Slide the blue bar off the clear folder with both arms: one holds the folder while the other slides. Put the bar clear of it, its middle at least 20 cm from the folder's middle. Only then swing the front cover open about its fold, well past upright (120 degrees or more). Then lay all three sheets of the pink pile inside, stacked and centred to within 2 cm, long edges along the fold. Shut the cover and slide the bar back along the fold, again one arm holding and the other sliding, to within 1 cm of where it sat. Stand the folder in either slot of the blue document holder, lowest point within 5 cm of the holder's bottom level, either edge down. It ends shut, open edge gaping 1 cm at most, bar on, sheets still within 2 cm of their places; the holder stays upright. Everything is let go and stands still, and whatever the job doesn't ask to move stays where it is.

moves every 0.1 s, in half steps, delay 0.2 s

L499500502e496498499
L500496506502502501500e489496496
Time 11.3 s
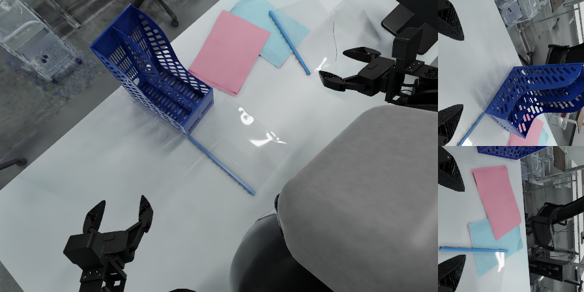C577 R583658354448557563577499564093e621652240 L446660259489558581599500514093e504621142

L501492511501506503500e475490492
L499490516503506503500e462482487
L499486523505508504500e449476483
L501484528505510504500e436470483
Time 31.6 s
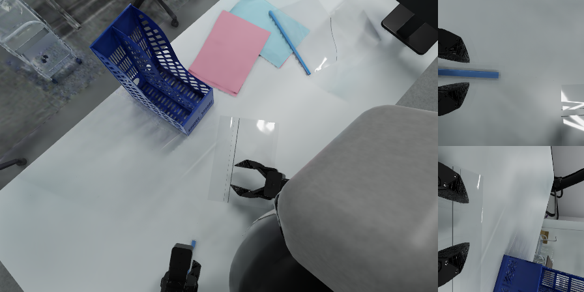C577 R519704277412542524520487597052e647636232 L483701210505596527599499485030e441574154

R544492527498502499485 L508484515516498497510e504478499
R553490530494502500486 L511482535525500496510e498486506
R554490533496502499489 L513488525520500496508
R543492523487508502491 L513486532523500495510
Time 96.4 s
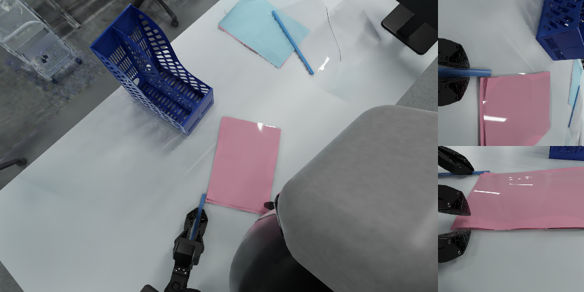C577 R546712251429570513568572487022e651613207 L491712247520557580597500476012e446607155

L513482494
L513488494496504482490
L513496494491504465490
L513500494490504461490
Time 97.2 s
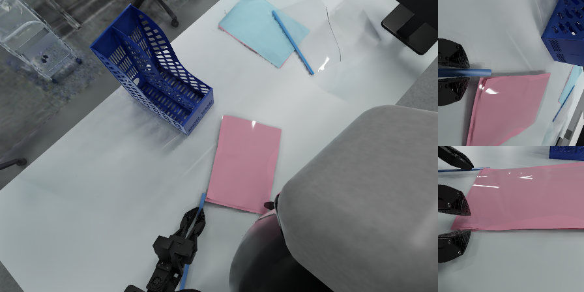C577 R546712251429570513568572487022e651613207 L491709247538554575592467478012e441604159

L511502491489504463490
L512504489492504478490
L512504489498504493490
L512502489
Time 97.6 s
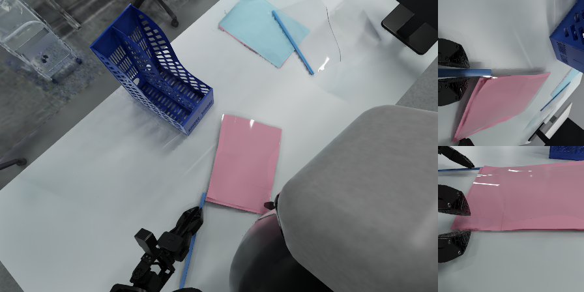C577 R546712251429570513568572487022e651613207 L491709248550548572581446479012e440605161

L512502489
L511500491
L511500491
L511500491
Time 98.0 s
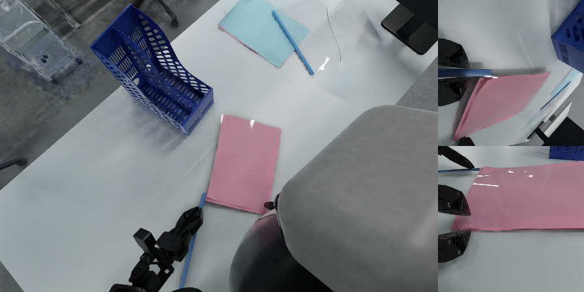C577 R546712251429570513568572487022e651612207 L491709247550547572581446479012e440605161

L511500491
R506498500 L511500491
R513498498 L511500491
R518498498 L511502493
R518498498 L506502496
R511500499
R506500500 L500498500503500516490
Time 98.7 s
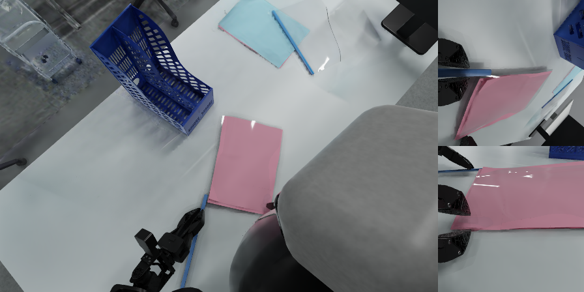C577 R549712250429569513568572487022e652611207 L493709246552547571580445478012e440605161

L502498501507500530490
R504500501 L506496500509500535490
L504498499509500535490
R504500501 L503496499509498535490
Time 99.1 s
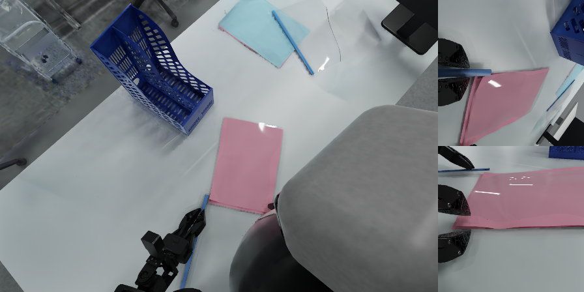C577 R549712250429569513568572487022e652610207 L493709246543553573589461476012e440604160

L503496497510498533490
L505498497510500533490
L505500497509500535490
R497500501 L504500499504498520490
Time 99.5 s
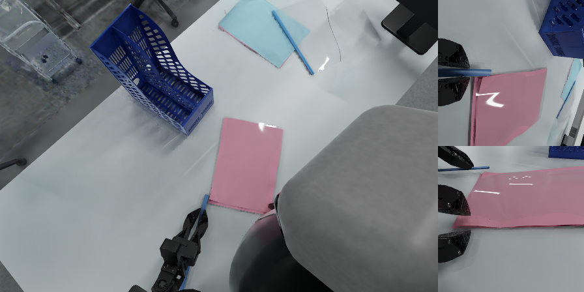C577 R550712250429570513568572487022e652610207 L493709246527556578596491473012e442604158

R493500502 L504502499
R491500501 L498504499
R492498499 L496504499
R494498498 L496504501
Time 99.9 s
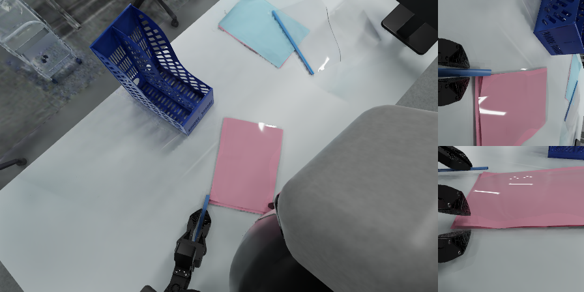C577 R549712250429570513568572487022e652610207 L494709246524557579596496474012e443604156

L497502501
L496502501
L496502499
hold
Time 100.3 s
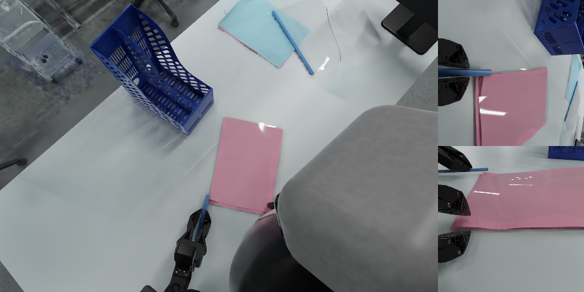C577 R549711250429570513568572487022e652611207 L494709246524557579596496474012e444605156

hold
hold
L504500501
L509500499
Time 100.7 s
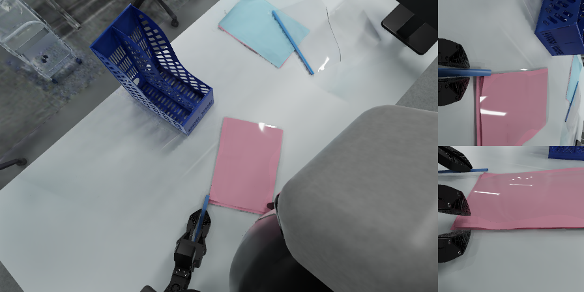C577 R548711250429570513568572487022e652611207 L494709246523557578597496474012e444605156

L511500499
L511498499
L513498500
L511498498
L513498498
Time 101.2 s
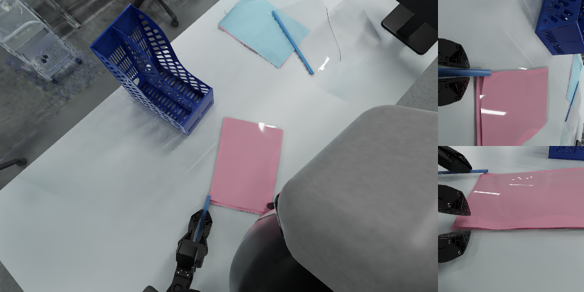C577 R548711250429570513568572487022e652611207 L496709245523558578597496474012e445605156

L513500498
L513500498
L511498499
L511498499
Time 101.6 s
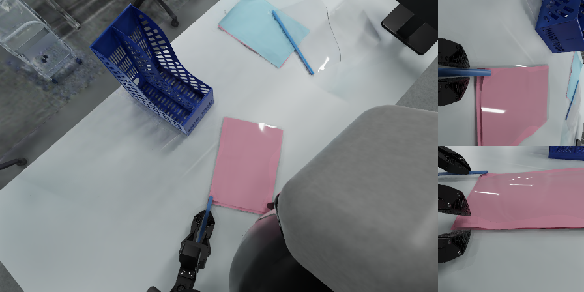C577 R548711250429570513568572487022e652611207 L498710245523558578597496475012e446606155

L511498499
L508498501
L504498501
hold
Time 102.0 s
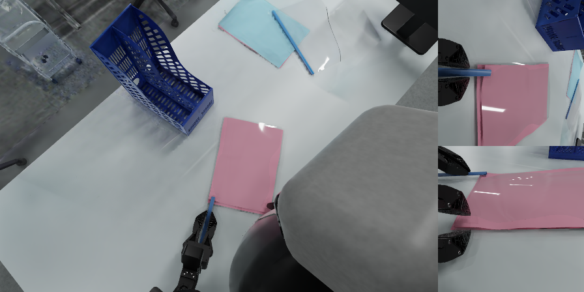C577 R548711250429570513568572487022e652611207 L499710245523558578597496475012e446606154

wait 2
L504498501
L504498501
L504500499
L504500499
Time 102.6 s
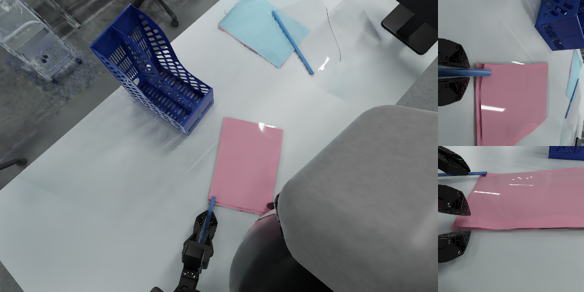C577 R548711250429570513568572487022e652611207 L500709245523557579597496474012e446606154

hold
hold
hold
hold
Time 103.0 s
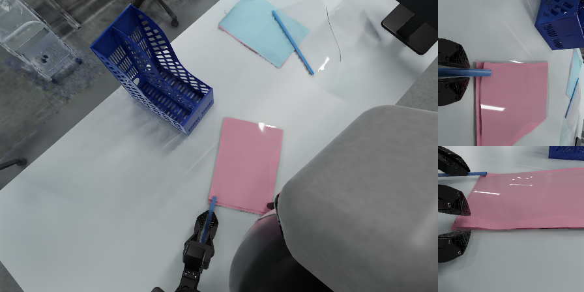C577 R548711250429570513568572487022e652611207 L500709245523557578597496474012e446606154

R502502501 L484500503501500503490
R501502503500498500500 L471500505
L471500505
R505502504 L476502502501500503490
R506502502 L478502501501498503490
R506502502 L479504499
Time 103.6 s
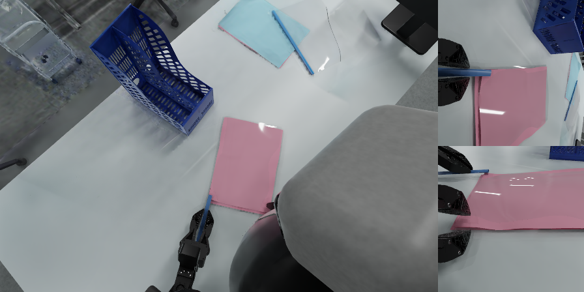C577 R548711250429569512568572487022e652611207 L496709246522556579597498474012e445605155

L481504500499500502490
L488504498
L494506498
L496510499
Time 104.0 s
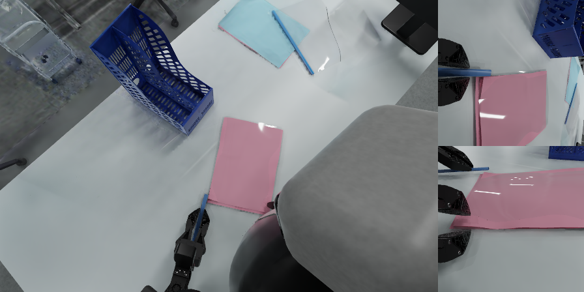C577 R549711251429569512568572487022e652611208 L492709247521557580597499475012e444605156

L496512499
L496512499
L498510499
L498506499
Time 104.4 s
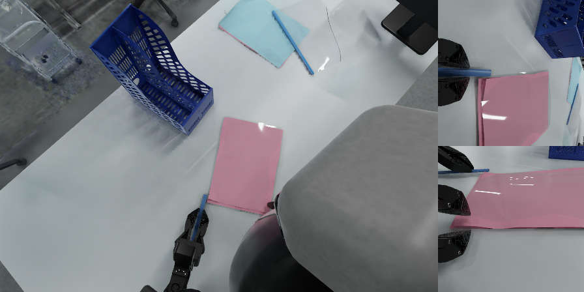C577 R549712251429570512568572487022e652611208 L492711246521557579597499475012e445606155

hold
hold
hold
L504500499
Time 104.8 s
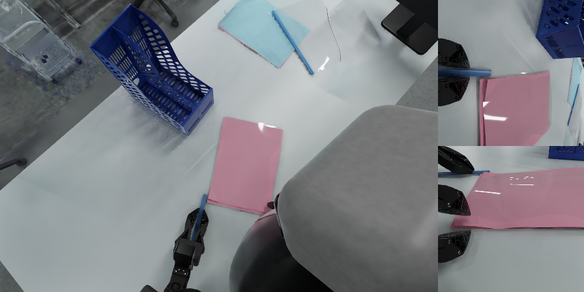C577 R549712251429569512568572487022e652611208 L492712246521557580597499475012e446607155

L509500499
L509500497
L511500498
L511500498
L511500498
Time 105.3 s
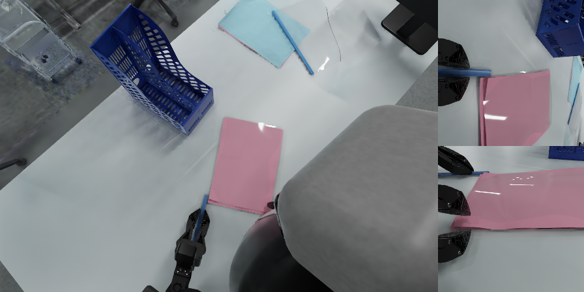C577 R549712251429570512568572487022e652611208 L493712246521557580597499475012e446607155

L513498498
L516498497
L518498498
L500500500500500500490
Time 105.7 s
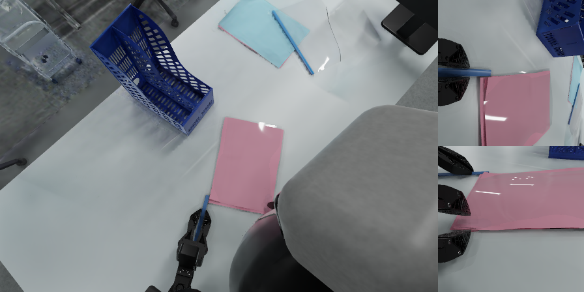C577 R549712251429570512569572487022e652611208 L494712246520557580597500476012e447608154

L500500500
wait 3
L509500497
L518500496499500497490
L516500497
L514494496
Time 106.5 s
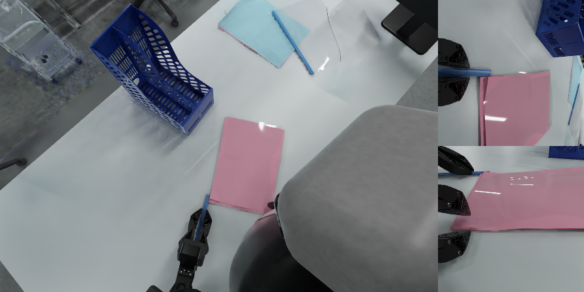C577 R549712250429570512569572487022e653611208 L495712246519557580597500476012e448608154

L515488494
L513482494
L513482494
L512490496496504482490
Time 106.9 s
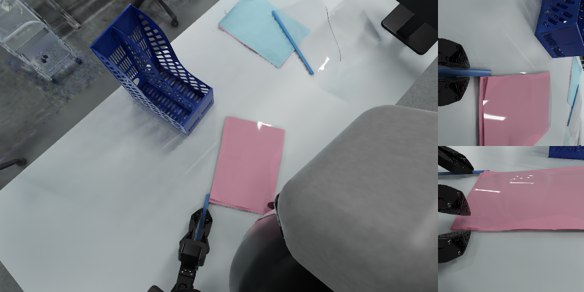C577 R549712250429570512569572487022e653611208 L495710246519557580597500477012e446607155

L512496496491502465490
L510500495490504461490
L510500495490504461490
L510500495490504461490
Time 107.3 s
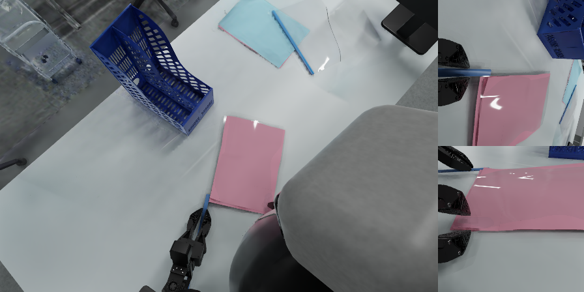C577 R549712250429570512569572487022e653611208 L495709247529556578596480478012e444605157

L511500493492504461490
L513500494492504461490
L513500494490504461490
L511502491493504477490
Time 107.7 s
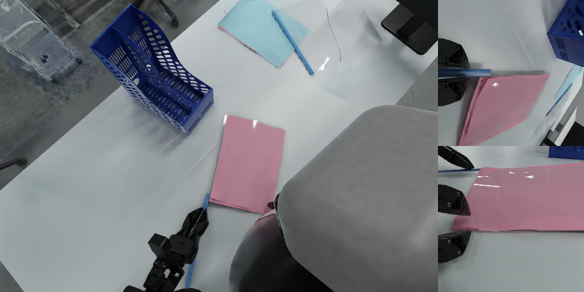C577 R549712250429570512569572487022e653611208 L494709247544550574586454480012e442605159

L512502489496504492490
L514502490
L514502490
L513500492
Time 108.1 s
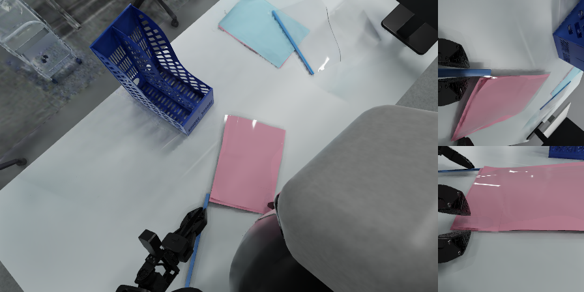C577 R549712250429570512569572487022e653611208 L494709247549547573581445480012e441606160

L513500492
L513500492
L513500492
L513500492
R502498501 L511500493
L509500492
R504498501 L506500494
L504500495
R504498501 L502502494
R504498501 L504502495502502513490
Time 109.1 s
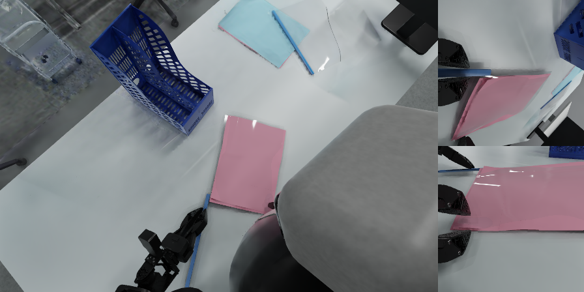C577 R550712250429570512569572487022e653611208 L495709247550547572581445480012e441606160

R504498501 L503500497506502527490
R506500502 L507494498509500530490
R506500502 L508496496509500530490
R506500502 L507496498509500530490
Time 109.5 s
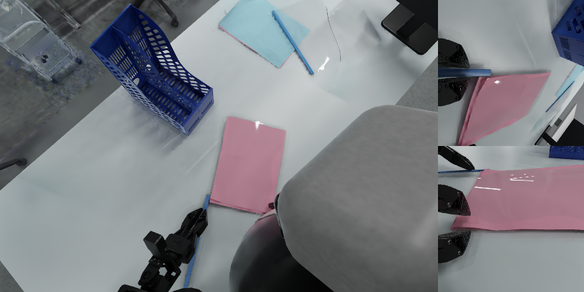C577 R550711250429569512568572487022e653610208 L494709246543552574588459477012e441605159

R506500502 L507496498509500530490
R506502502 L505498497504498518490
R505502504 L505498497
R503502503
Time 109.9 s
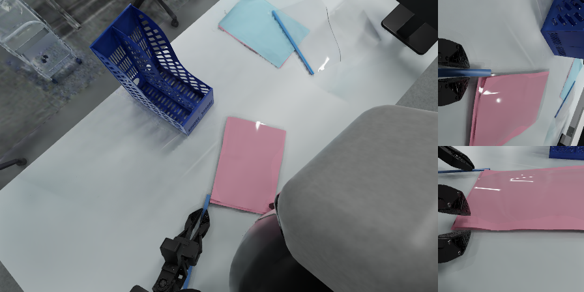C577 R550711250429569512568572487022e653610208 L495709246532555577595479476012e442604158

hold
hold
hold
hold
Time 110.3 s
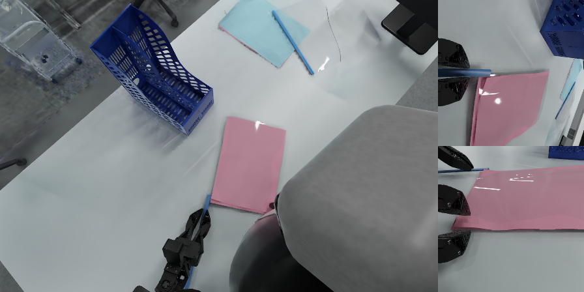C577 R550711250429569512568572487022e653610208 L495709246532556577595479476012e443604157

hold
hold
hold
hold
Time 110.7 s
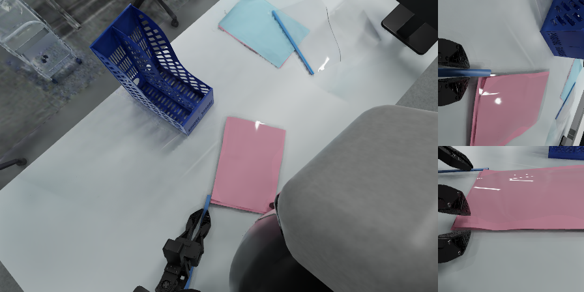C577 R551711250429569512568572487022e653610208 L495709246532556577595479476012e443604157

hold
hold
hold
hold
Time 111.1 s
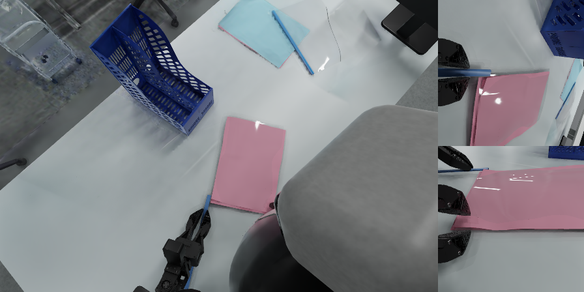C577 R551711250429569512568572487022e653610208 L495709246532556577595479476012e443605157

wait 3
L500504500502500507490
R498500499 L498508499504500514490
R497500501 L497510501505500516490
L497510501504500518490
R496500501 L497512501504500518490
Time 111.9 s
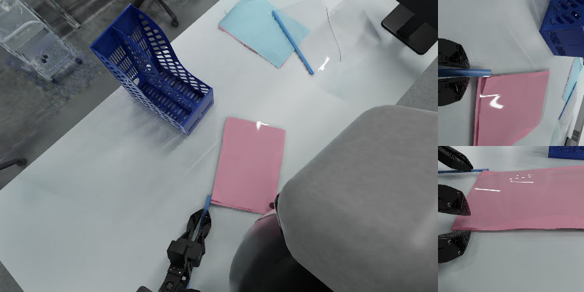C577 R551712250429570512569572488022e653610208 L495710246528556578596487475012e444606156

R494500500 L497510503504498518490
R496500499 L503506503503498509490
L511502499
L515500499
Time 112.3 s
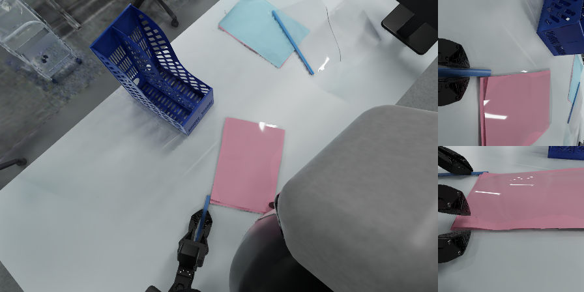C577 R550712251429570512568572487022e653610208 L495712246521557579597499476012e447608154

L518500496
L516494497
L514490496
L512490496
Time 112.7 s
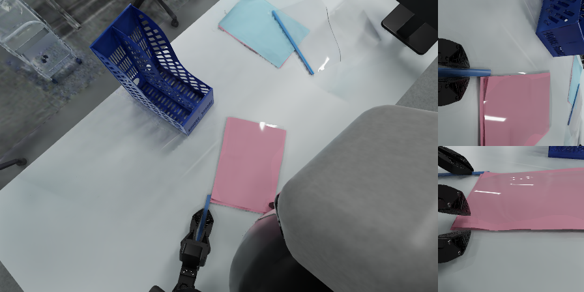C577 R550712250429570512569572487022e653610208 L496712246519557580597500477012e448608154

L513490494
L513490494
L512490496
L512494496495502484490
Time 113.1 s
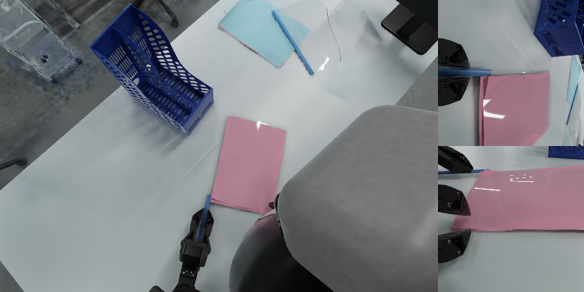C577 R550712250429570512569572487022e653610208 L496710246519557580597500477012e447607154

L512496496492502468490
L510498495491504463490
L510502495491506463490
L510500495491506463490
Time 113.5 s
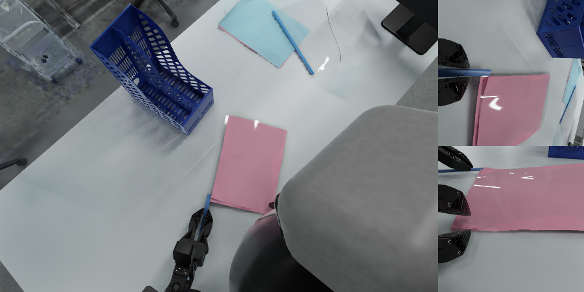C577 R550712250429570512569572487022e653610208 L496709246528556578596482478012e444606156

L511500493491504463490
L511500493491504463490
L511500493489504463490
L511500493493504477490
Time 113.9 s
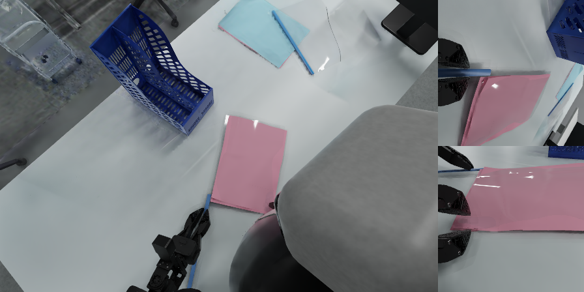C577 R550712250429570512569572487022e653610208 L496709247543551575588457480012e442605158

L511502491498504493490
L513502492
L513502492
L513500492
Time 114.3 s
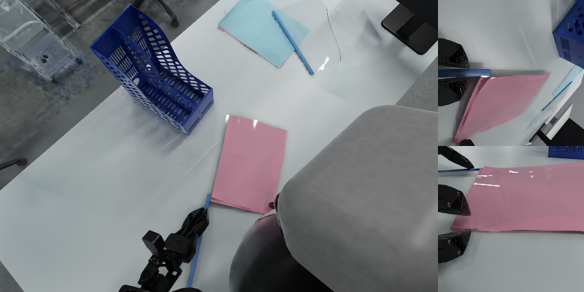C577 R550712250429570512569572487022e653610208 L496709247547549573583449480012e441606159

L513500492
L513500492
L513500492
L511500491
R500498500 L509500492
R503498499 L507500492
L506500494
R503498499 L504502495
R502498501 L502502494
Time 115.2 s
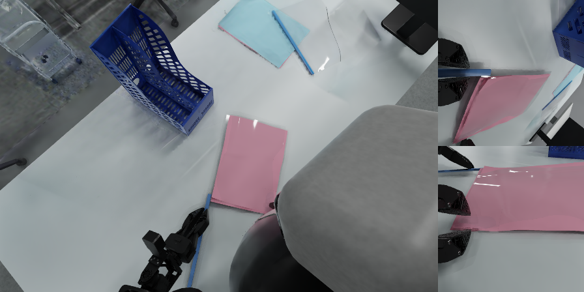C577 R551712250429570512569572487022e653610208 L496709247548549573583448479012e441606159

L499502496
L499502496
hold
hold
